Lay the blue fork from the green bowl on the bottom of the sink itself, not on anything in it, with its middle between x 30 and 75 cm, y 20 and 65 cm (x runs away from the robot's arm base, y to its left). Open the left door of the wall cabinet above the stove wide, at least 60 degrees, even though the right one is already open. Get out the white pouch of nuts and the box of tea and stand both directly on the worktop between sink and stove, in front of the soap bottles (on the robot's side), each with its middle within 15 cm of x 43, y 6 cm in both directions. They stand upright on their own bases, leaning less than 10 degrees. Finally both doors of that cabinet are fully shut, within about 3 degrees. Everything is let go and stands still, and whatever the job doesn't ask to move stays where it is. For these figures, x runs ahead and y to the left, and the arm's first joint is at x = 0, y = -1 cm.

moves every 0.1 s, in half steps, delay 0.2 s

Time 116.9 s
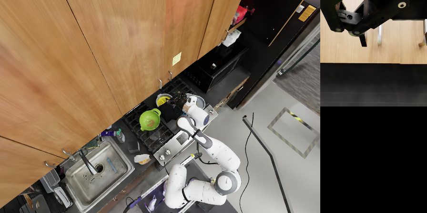C564 R518789417438531572424501435089e592763265

hold
hold
hold
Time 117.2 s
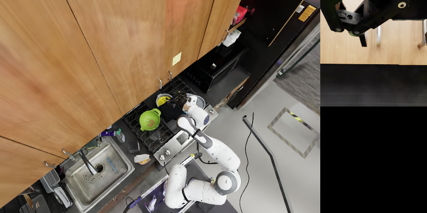C564 R518789418438530573424501435089e592763265

done
